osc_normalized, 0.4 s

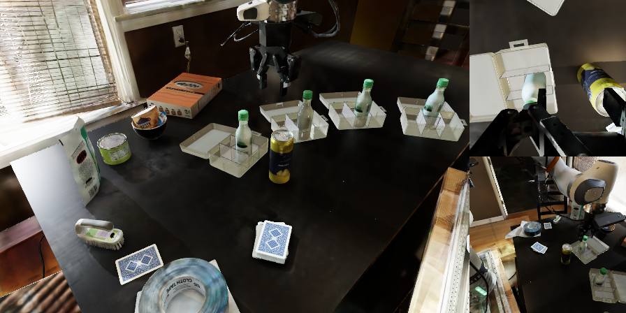R 546 -125 227, -1 2 -100, -99 14 1, 62. Camera 195 495 546, 49 -63 -60, -80 -60 -3

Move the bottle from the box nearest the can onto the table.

[0.124, 0.138, -0.049, -0.001, 0.002, 0.101, -0.28]
